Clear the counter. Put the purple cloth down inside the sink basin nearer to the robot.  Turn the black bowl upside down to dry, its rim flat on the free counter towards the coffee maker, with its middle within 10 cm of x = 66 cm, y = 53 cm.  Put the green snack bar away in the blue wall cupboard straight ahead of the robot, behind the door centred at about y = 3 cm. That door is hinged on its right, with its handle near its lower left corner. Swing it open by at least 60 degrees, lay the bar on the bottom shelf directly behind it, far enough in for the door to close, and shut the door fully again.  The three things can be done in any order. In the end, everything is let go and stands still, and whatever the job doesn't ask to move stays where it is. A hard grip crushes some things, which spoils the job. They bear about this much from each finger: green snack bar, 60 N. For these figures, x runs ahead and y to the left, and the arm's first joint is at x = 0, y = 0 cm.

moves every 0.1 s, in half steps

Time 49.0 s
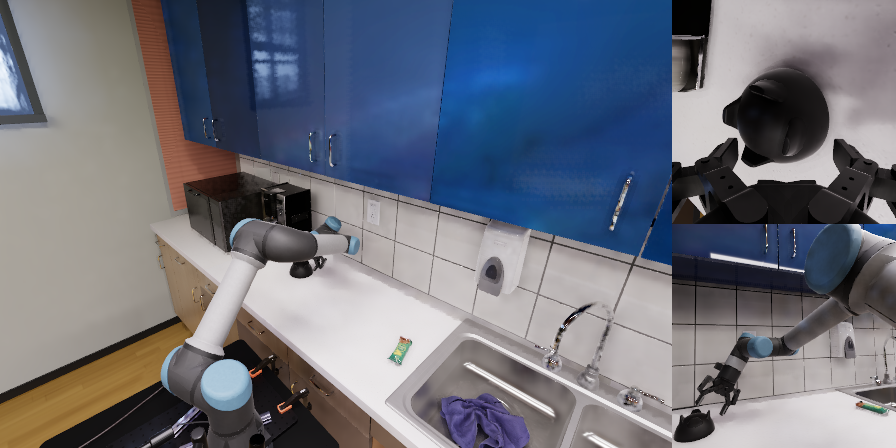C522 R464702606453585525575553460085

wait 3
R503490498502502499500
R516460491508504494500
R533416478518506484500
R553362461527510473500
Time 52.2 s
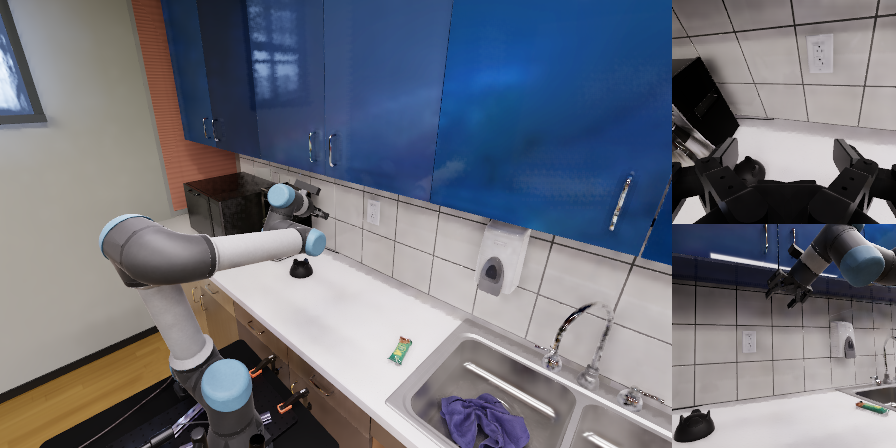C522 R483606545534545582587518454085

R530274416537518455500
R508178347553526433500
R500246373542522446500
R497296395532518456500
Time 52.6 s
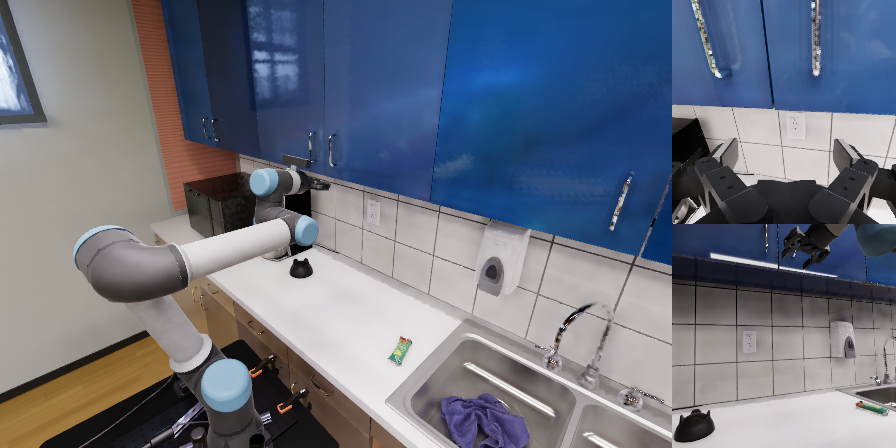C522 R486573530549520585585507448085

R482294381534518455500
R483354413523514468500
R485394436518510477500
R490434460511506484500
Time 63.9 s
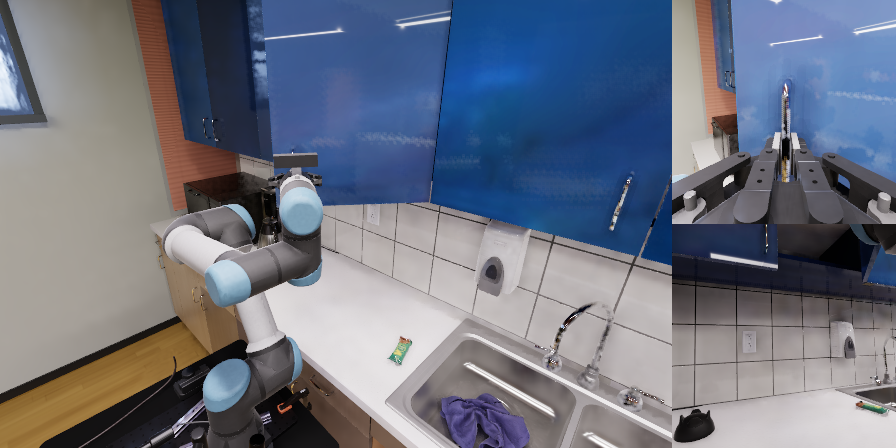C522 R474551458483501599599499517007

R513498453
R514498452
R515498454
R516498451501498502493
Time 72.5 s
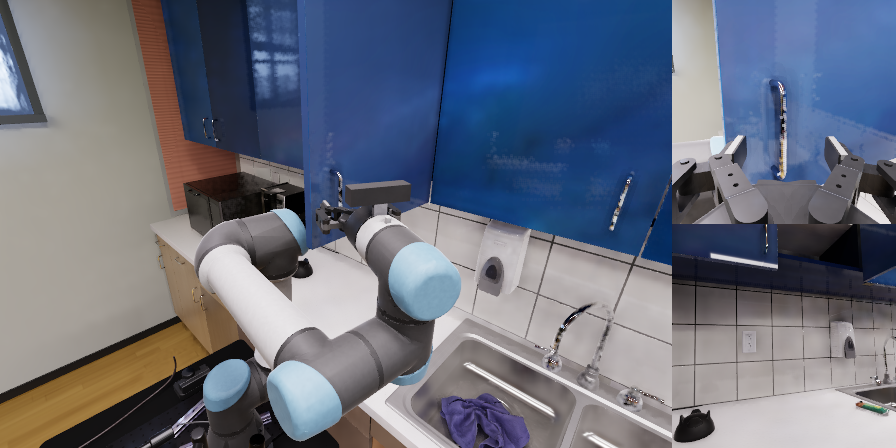C522 R505551399471500596596499529070

R505502486
R504500489
R504492489
R504484489
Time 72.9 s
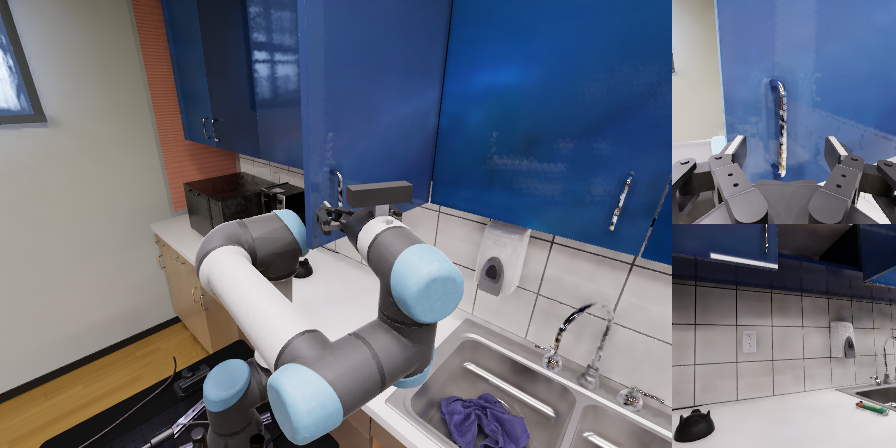C522 R505550398471500596596499529070

R503486490
R501488492
R502494493
R502498496
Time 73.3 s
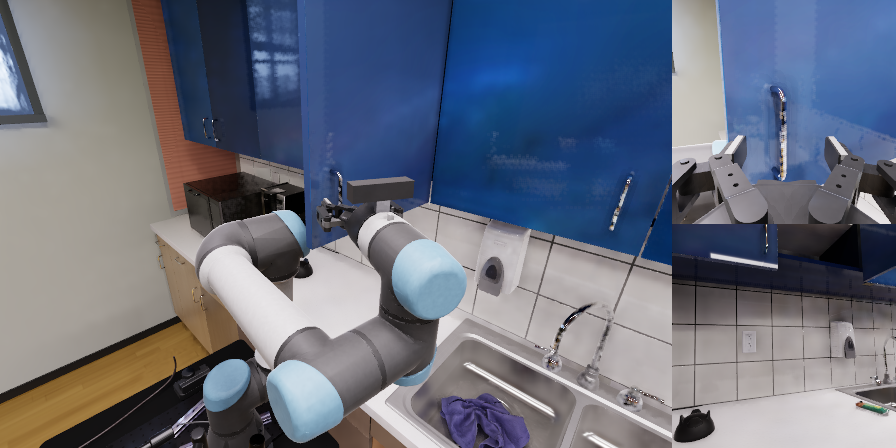C522 R505549397471500596596499529070

R502500496
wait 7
R504500502
R518500507503504500500
R540500513508510501500
R567500520514518502500
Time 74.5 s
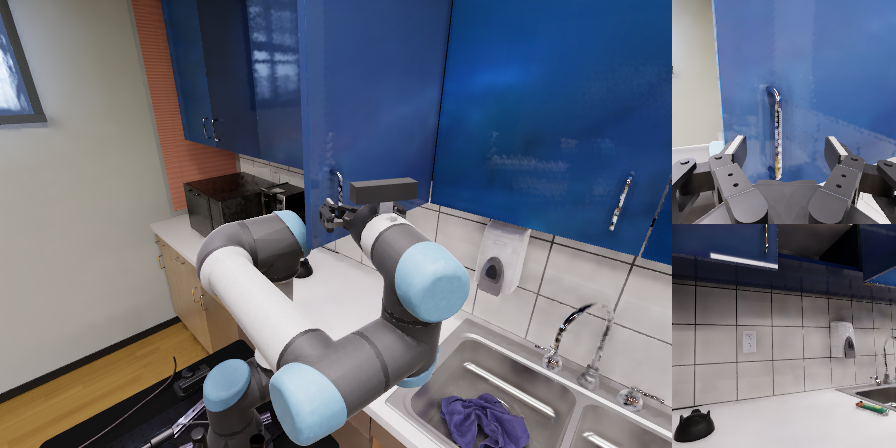C522 R508549397472499596596499528070

R595502527518528504500
R624506533521536505500
R651514535523544508500
R675524537524550509500
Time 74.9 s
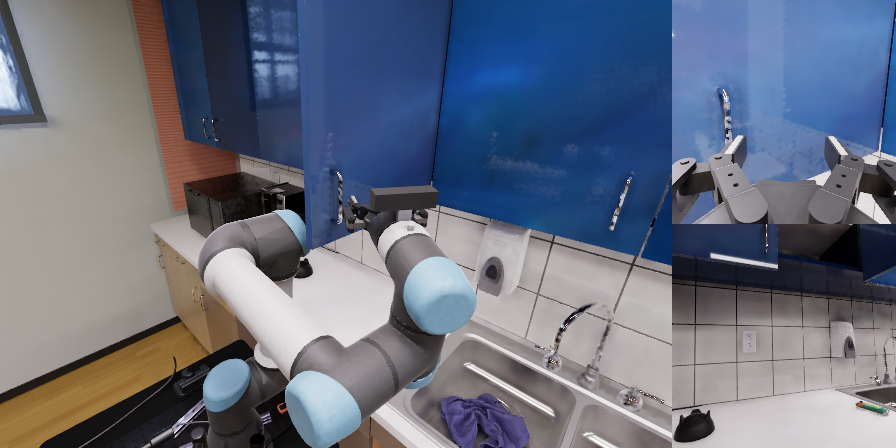C522 R521549400486491599599499514070

R695538537522556513500
R709556537520560517500
R721578536515562521500
R724600533511564524500
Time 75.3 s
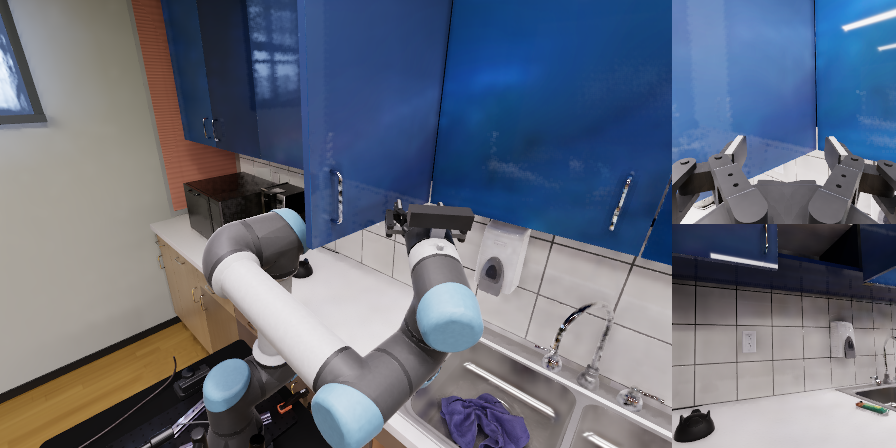C522 R545554405511482598599505489070

R723626532504566529500
R714650530498564534500
R701672530491562539500
R647640523491546532500
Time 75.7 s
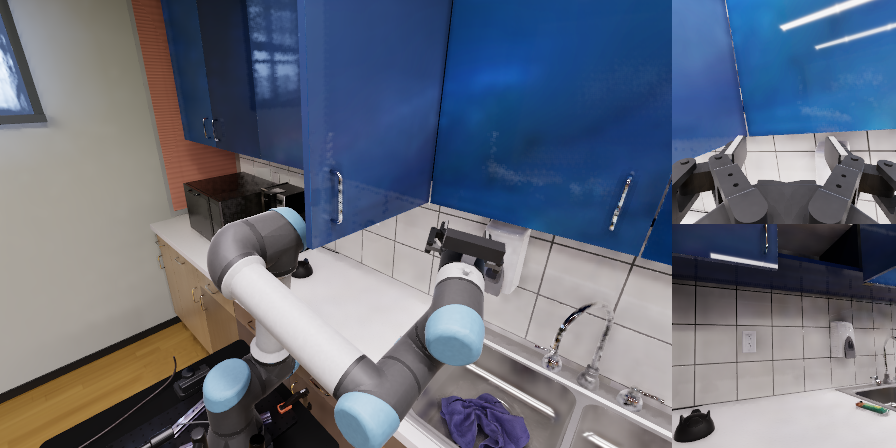C522 R572570408539484591591517463070

R632652524487542532500
R617664523482538533500
R611682525477538537500
R599694526474536539500
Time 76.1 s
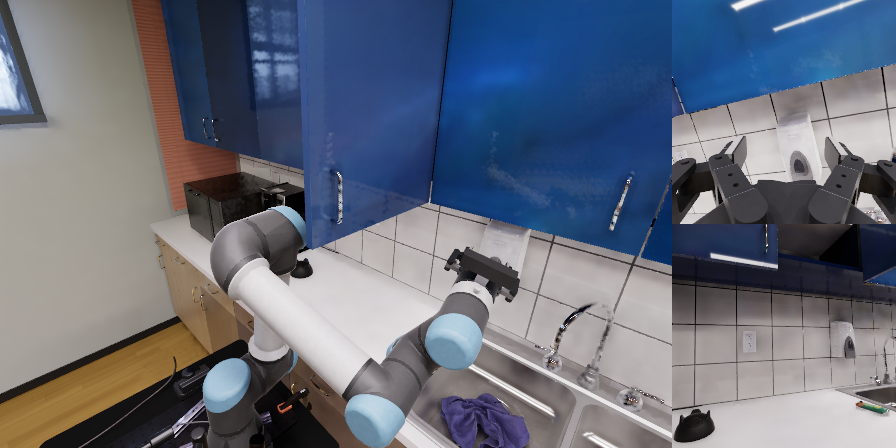C522 R587589410556497583581526447070

R583694525473532537500
R565684524472526536500
R545664521474522532500
R531636519479516525500
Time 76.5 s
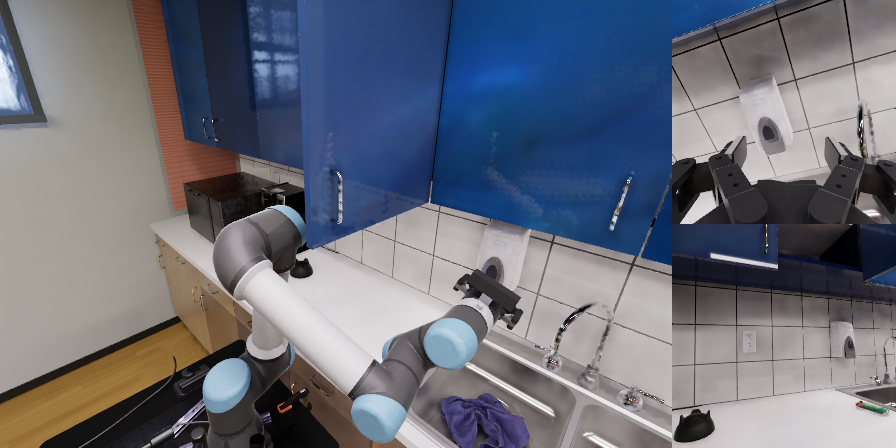C522 R596610413565515575569530434070

R518602514484512519500
R510566510490506513500
R503540508494504509500
R502522506
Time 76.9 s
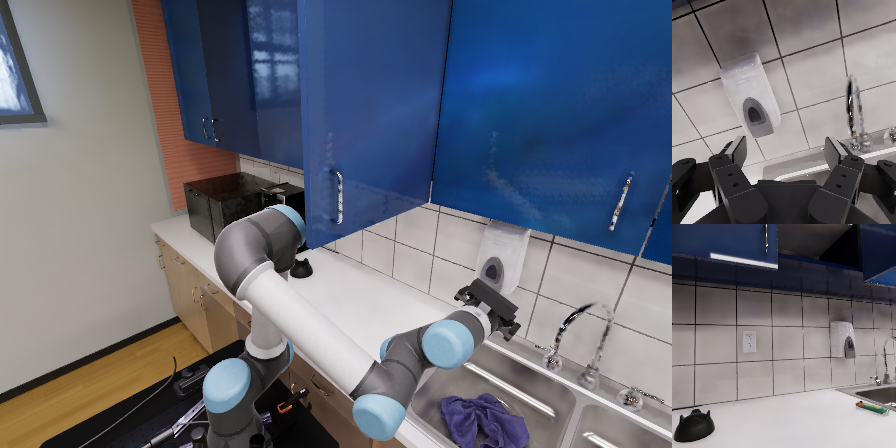C522 R598619414566522571565531430070

R499514506
R499508506
R499506506
R498504504
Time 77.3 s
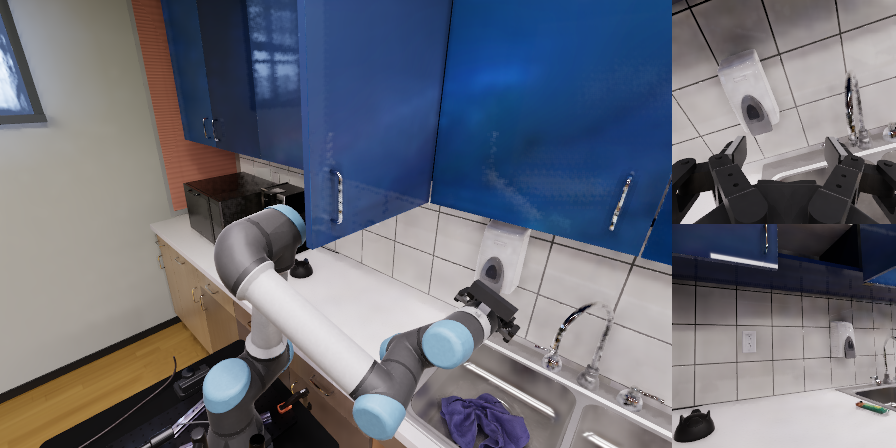C522 R598621414566524571564532430070

R498502504
hold
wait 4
R500518513496498501500
R495574546485496504500
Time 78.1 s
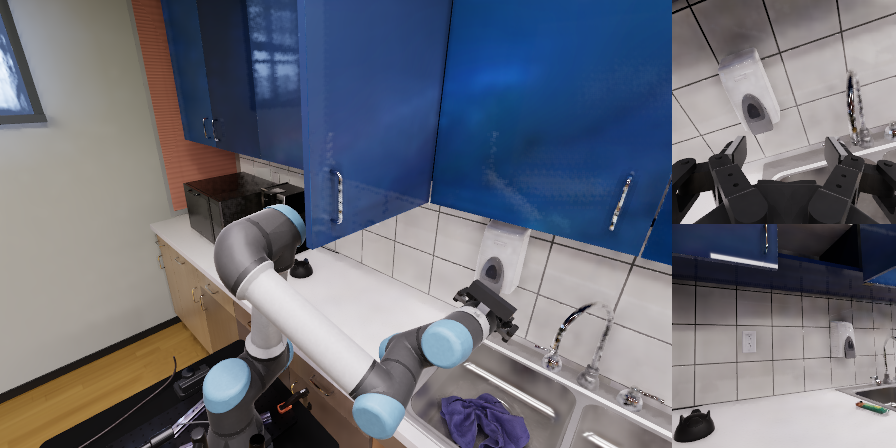C522 R598622415566524571564532430070

R481654596467490509500
R455744651448480517500
R456716632454482515500
R416772662440470520500
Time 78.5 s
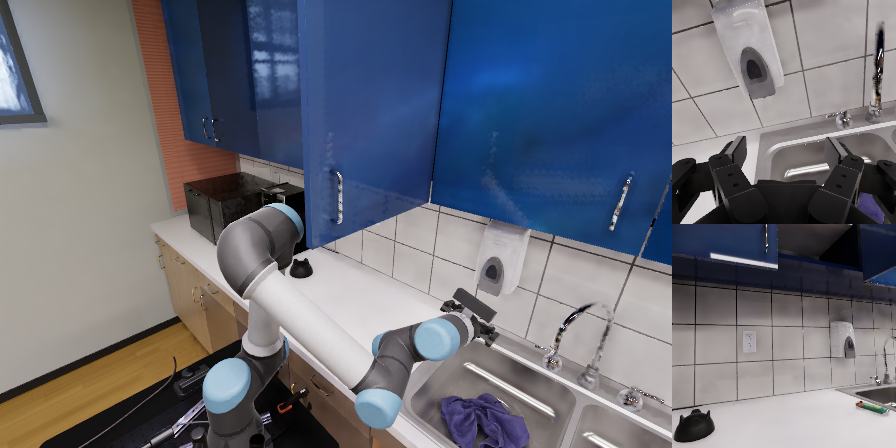C522 R594643429561539569567523429070

R428706621454476515500
R383752641439464518500
R403692604454470515500
R357730619440458517500
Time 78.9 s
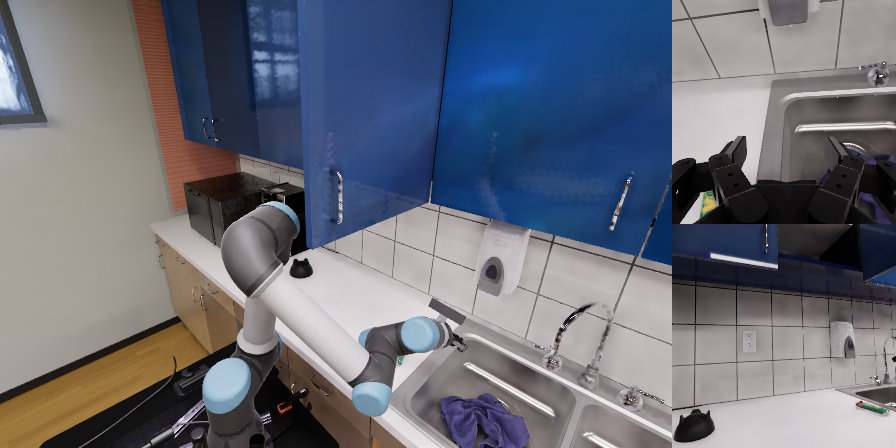C522 R583670445549558565574512434070

R386676587454466515500
R351698591445456516500
R338690580445454516500
R367650559457462512500
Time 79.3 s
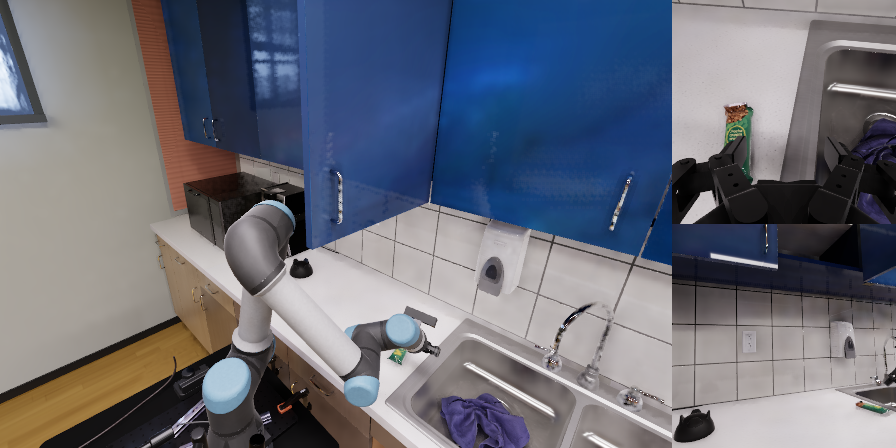C522 R566693456535574558584503445070

R386620545464468509500
R426576525478480507500
R455546513488488504500
R476526508492492503500
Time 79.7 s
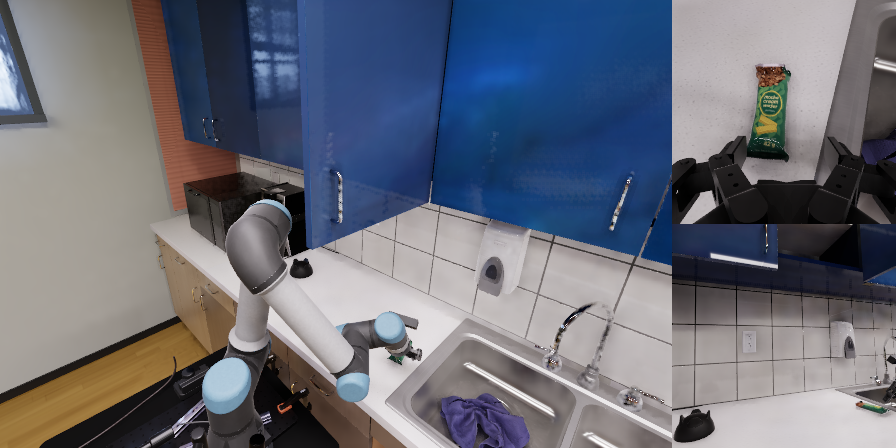C522 R556704460527581552589500454070

R488516504
R494510502
R497508500
R497506500
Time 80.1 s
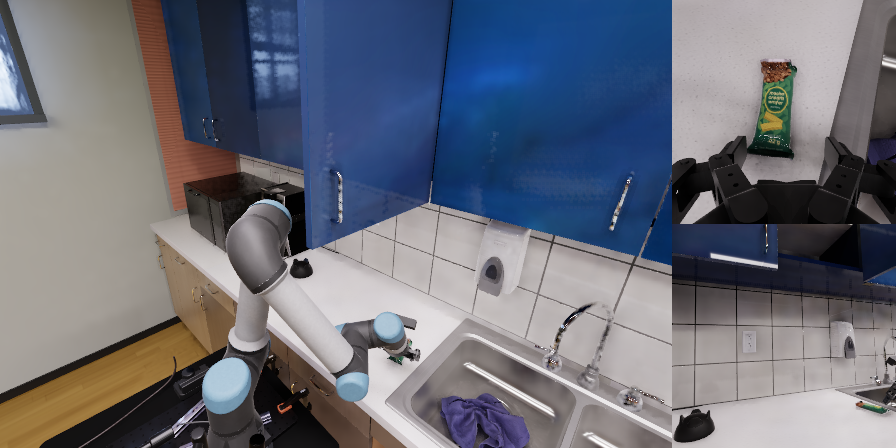C522 R555705461526582551590500455070

hold
hold
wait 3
R504500512502502499500
R505502524502504499500
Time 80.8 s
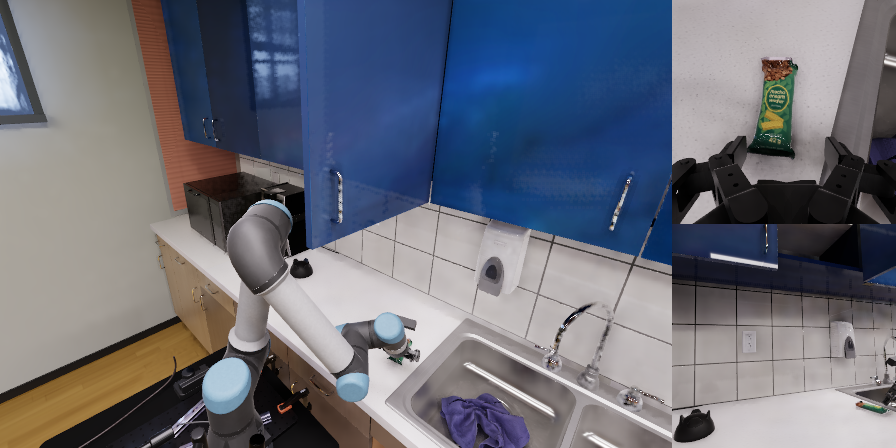C522 R555706461525582551590500455070

R507504532
R509504538500506500500
R510504540500506500500
R511504539500506500500
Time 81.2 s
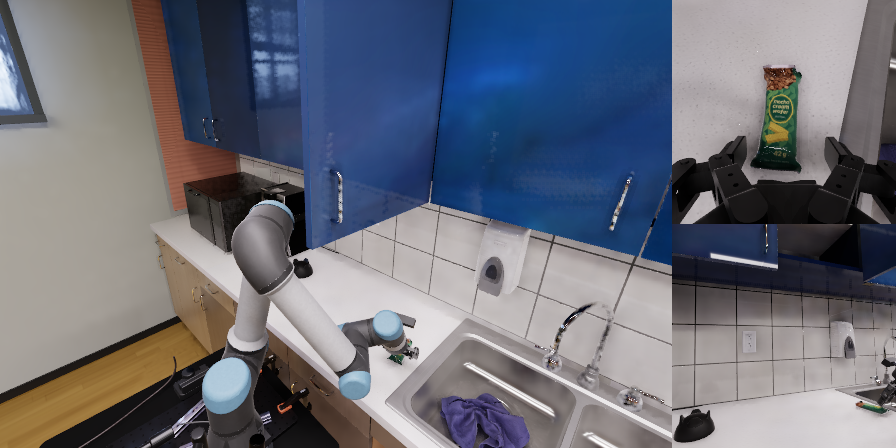C522 R555706465526582551589501454070

R511502534
R510504530
R510506527500504497500
R511508524
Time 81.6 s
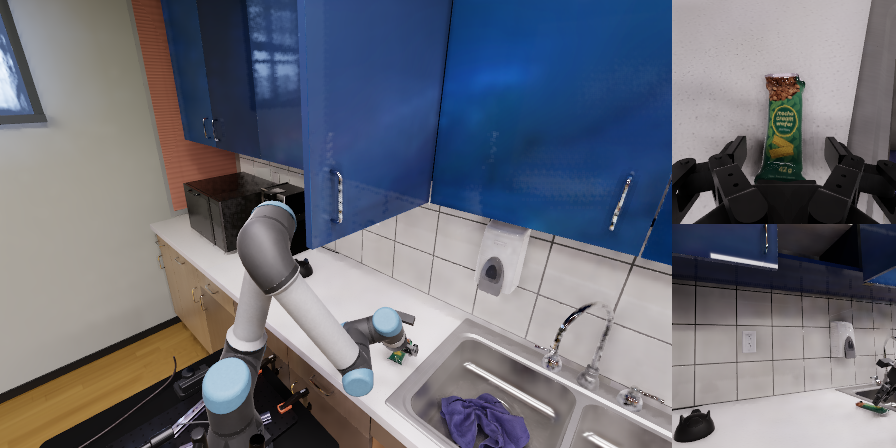C522 R556707469527582550588501452070

R509508523
R510510517
R510512513
R508512511
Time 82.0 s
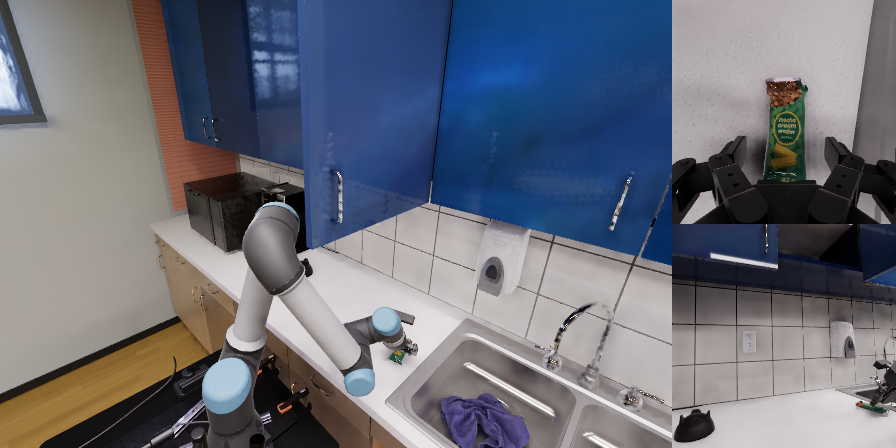C522 R556709471528582550587500451070

R509512508
R508512507
R506510505
R507508502
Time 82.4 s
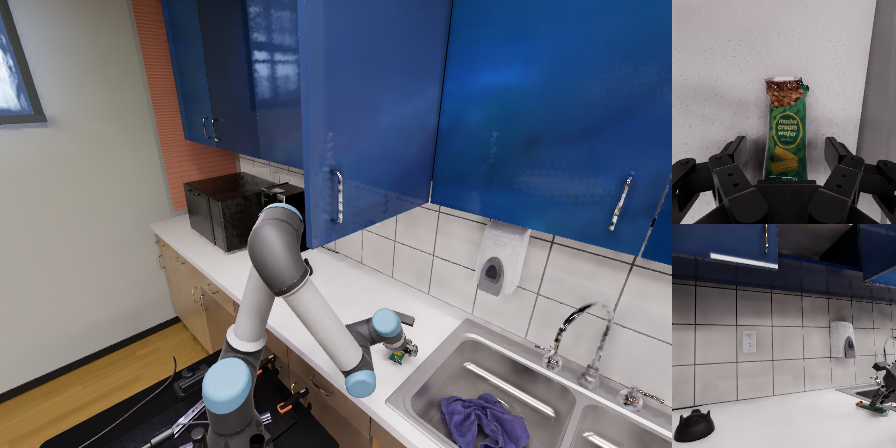C522 R557711472528582550587500451070

R507506502
R507506502
R507506502
R505506504
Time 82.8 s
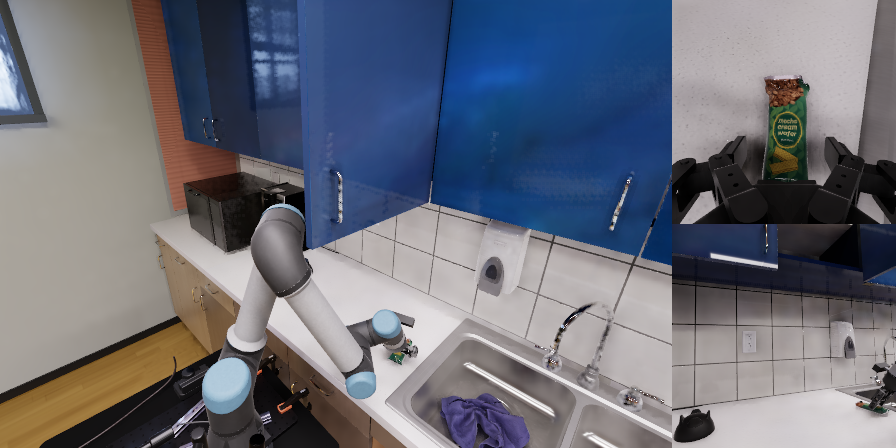C522 R557712472528582550587500451070

R505504504
R505504504
R507504502
R507504502
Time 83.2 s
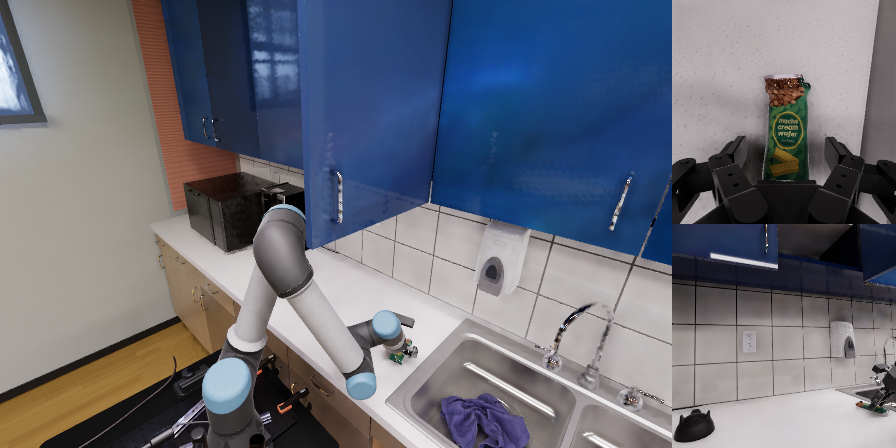C522 R557713473528582550587500451070

R507504502
R507504502
R507504502
R507504502
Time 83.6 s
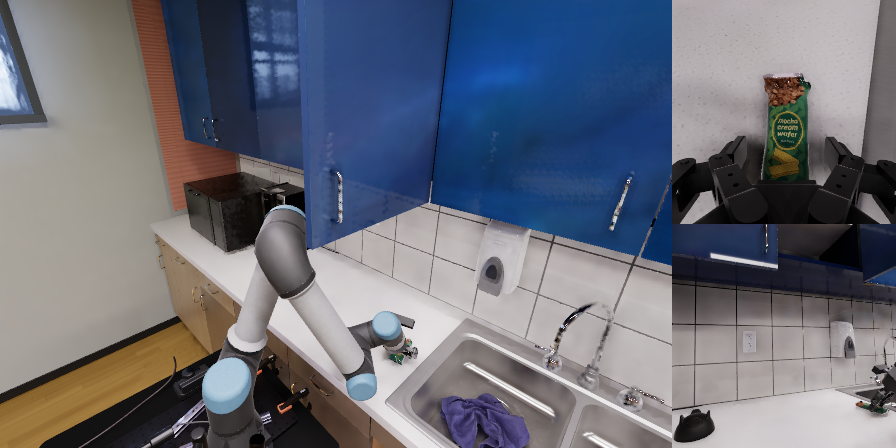C522 R557714473528582550587500451070

R506504501
R506502501
R506500501
R504498502
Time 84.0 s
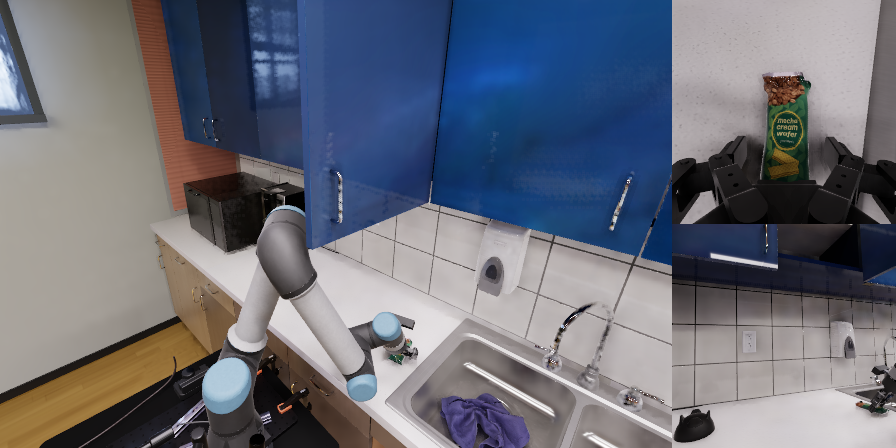C522 R557715473528582550587500451070

R504498502
R503496500
R503498500
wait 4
R500500500498502501460
R500500500498502501460
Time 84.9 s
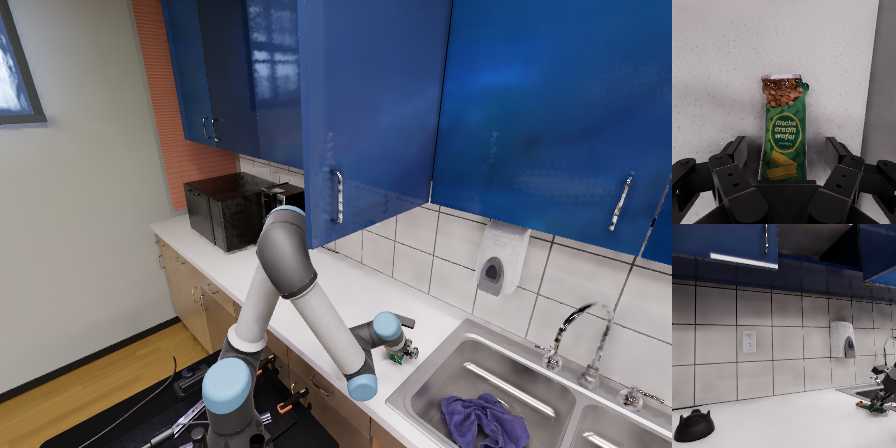C522 R558714473528582550587500451070

R500500500498502501460
hold
R500498500500500500460
R500498500500500500460
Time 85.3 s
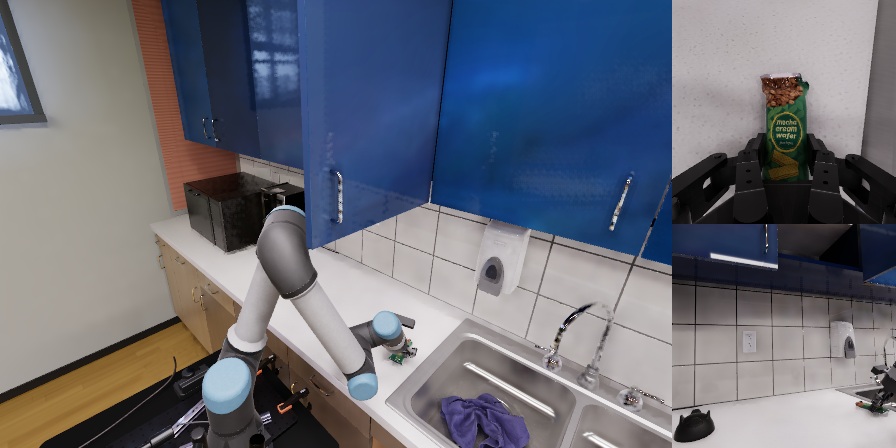C522 R558715473528582549587500450035

R500498500502500499464
R500498500502500499464
R500498500502500499464
hold
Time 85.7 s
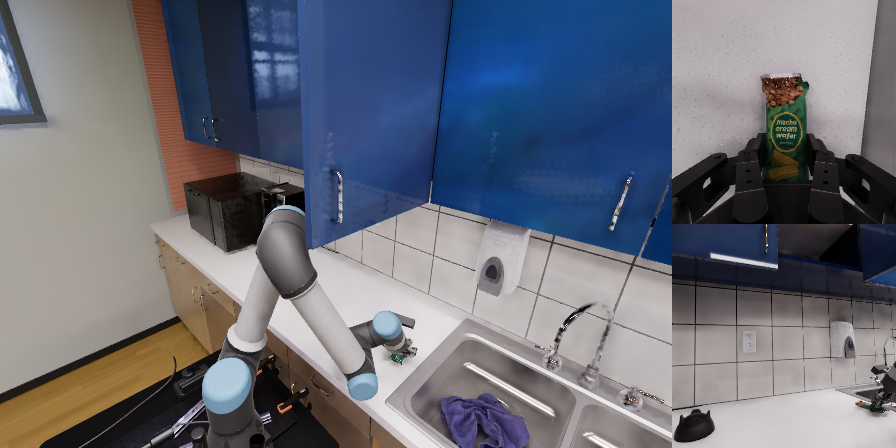C522 R558714473528582550587500451035

hold
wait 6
R502486509497498500490
R505446536494494495490
R503380578489490488490
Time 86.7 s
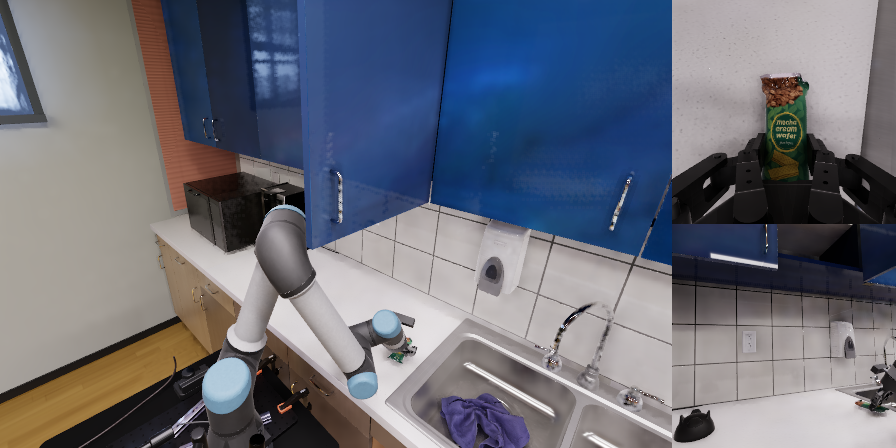C522 R558712474529582549587499451035

R491296629486484478490
R489316616489486481490
R458246648488484474490
R460302614492488479490
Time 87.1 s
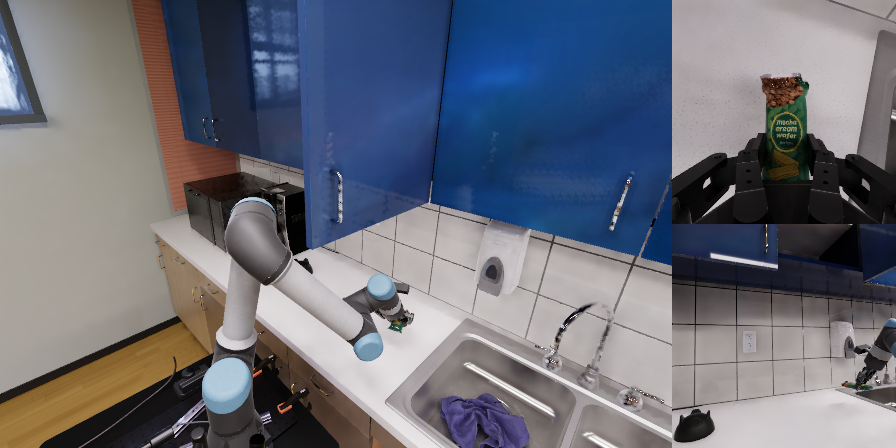C522 R557689489532582547590489457035

R414224643491484472490
R427282609493488478490
R368202628496486471490
R387264596498488477490
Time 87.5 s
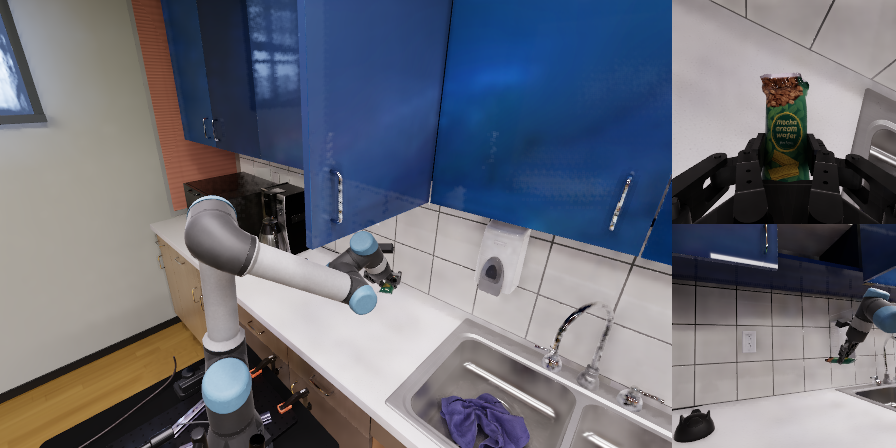C522 R547660503538580546590479462035

R410322569500492483490
R354260568502490476490
R381312551501492482490
R309230547505488474490
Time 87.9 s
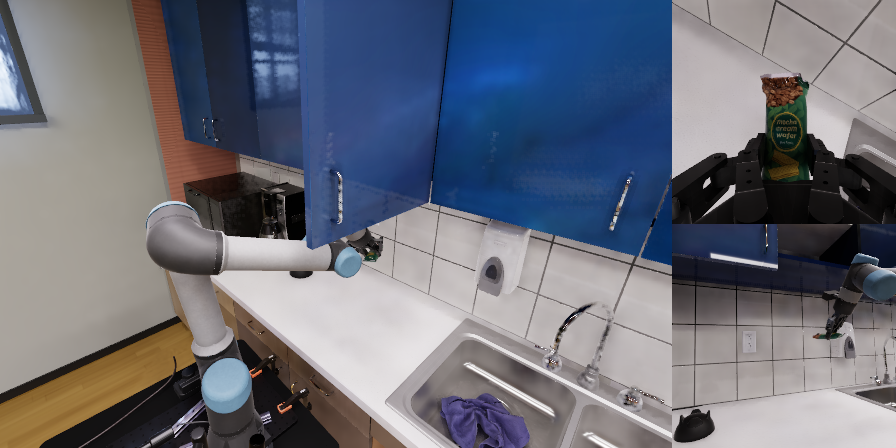C522 R532634512543576548589471466035

R344284531505492479490
R380338519504494485490
R337300501507492480490
R299270480511490477490
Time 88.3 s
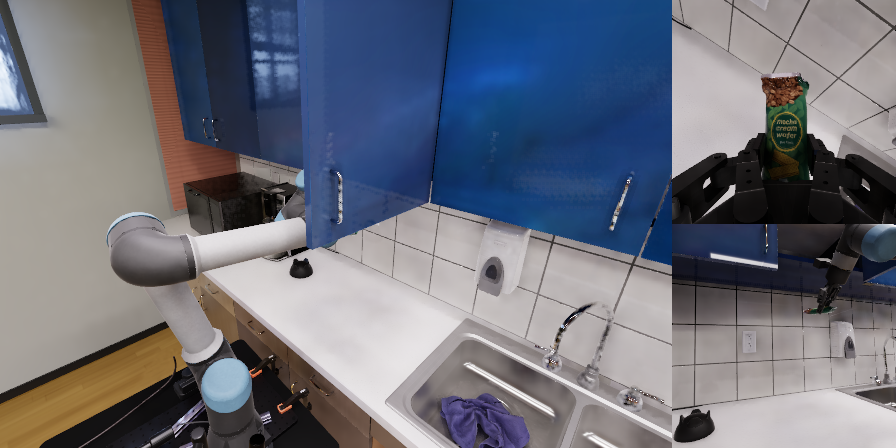C522 R514610515548572551588464468035

R325302478509492481490
R366352477508494487490
R371364466508494487490
R392388465507496490490
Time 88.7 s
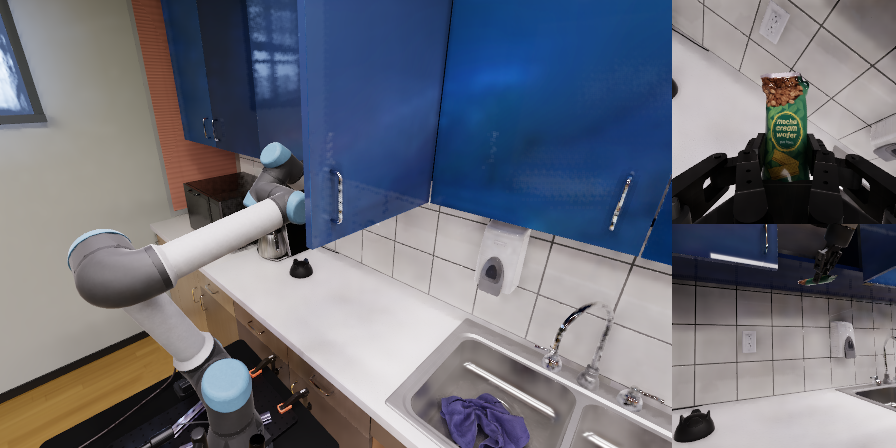C522 R495589512551566555586459470035

R417414472506496491490
R444442482504498495490
R467466489
R484482495
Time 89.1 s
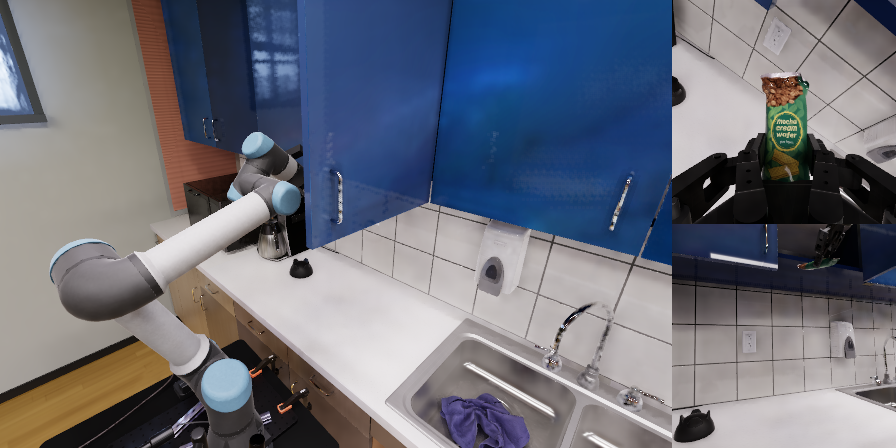C522 R487581509552564557585457470035

R492490499
R496494501
R497496500
hold
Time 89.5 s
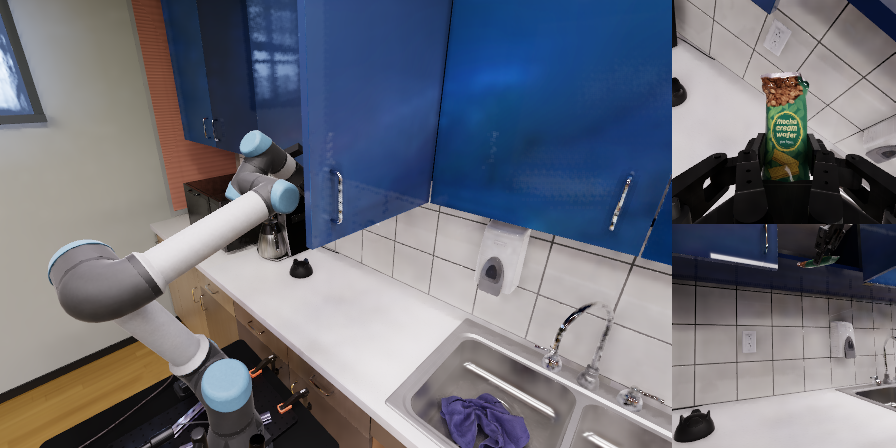C522 R487580509552564557585457470035

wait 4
R501494502501502502490
R505474504503508508490
R511446504508518517490
R515414506512530526490
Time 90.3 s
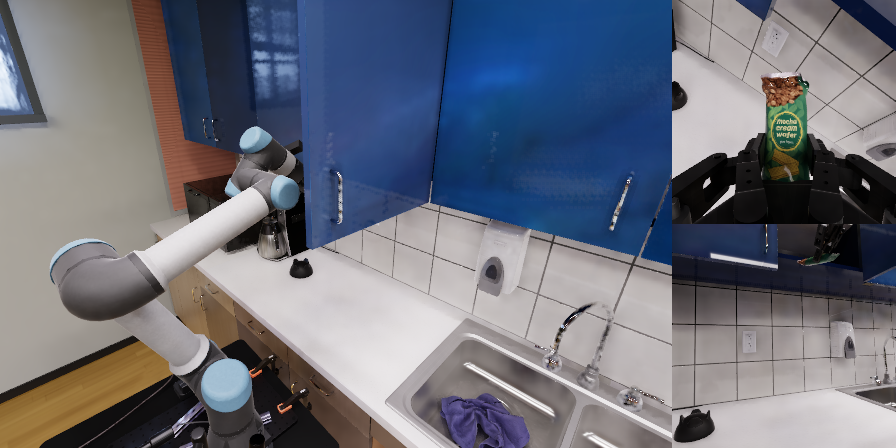C522 R487577509552564556585460467035

R518386507516540535490
R516366505520548540490
R513356500522556543490
R509356496522558543490
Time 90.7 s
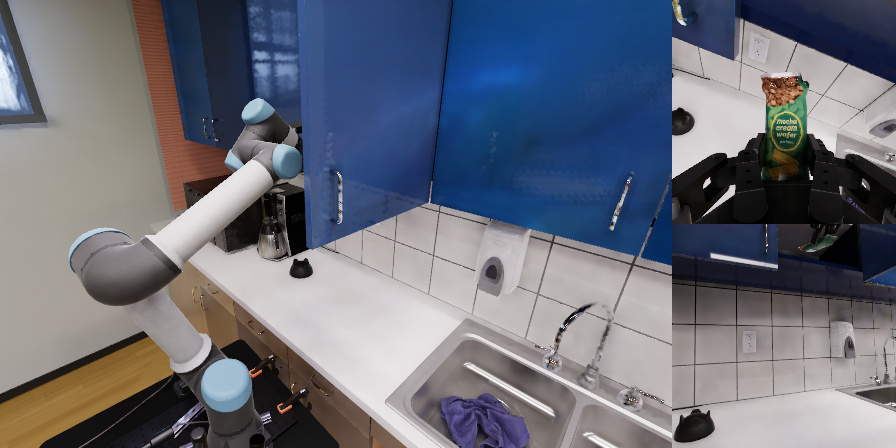C522 R489562510552568551582477448035

R506366491521558542490
R500382487519554539490
R499404486517548532490
R498432487512536523490
